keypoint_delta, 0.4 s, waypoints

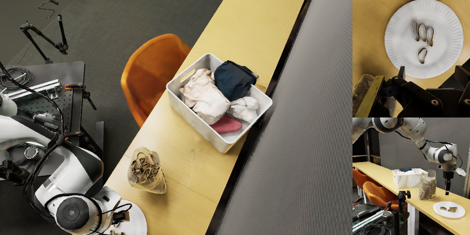R -225 920 58, 0 100 1, -98 0 -21, 88. Camera 1059, 0 89 45, 100 0 0

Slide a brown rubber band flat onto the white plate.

done
